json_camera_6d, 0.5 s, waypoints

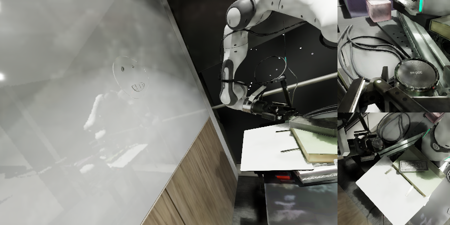R 599 7 662, 59 25 -77, -77 46 -44, 80. Camera 444, -44 -88 -18
{"arm": {"position": [0.599, 0.007, 0.662], "rotation": [-0.244, -0.850, -0.467, -0.772, 0.461, -0.436], "gripper": 0.080}}

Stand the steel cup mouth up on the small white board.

{"arm": {"position": [0.603, 0.009, 0.659], "rotation": [-0.230, -0.839, -0.494, -0.769, 0.468, -0.435], "gripper": 0.026}}
